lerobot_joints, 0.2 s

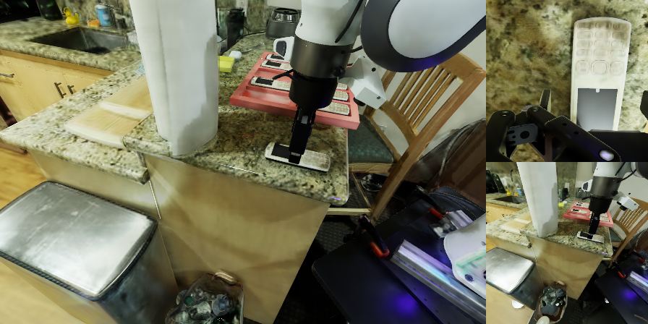R joints 23 -11 21 -144 4 135 -4, 319 310 27, 2 -1 -100, -70 71 -2, 88. Camera 31 608 335, 64 -38 -66, -46 -88 6
{"j1.pos": 23.1, "j2.pos": -11.1, "j3.pos": 21.5, "j4.pos": -144.3, "j5.pos": 3.8, "j6.pos": 134.5, "j7.pos": -3.6, "grip.pos": 100}

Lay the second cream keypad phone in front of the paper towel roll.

{"j1.pos": 20.6, "j2.pos": -10.0, "j3.pos": 17.6, "j4.pos": -137.7, "j5.pos": 3.5, "j6.pos": 127.9, "j7.pos": -9.7, "grip.pos": 100}
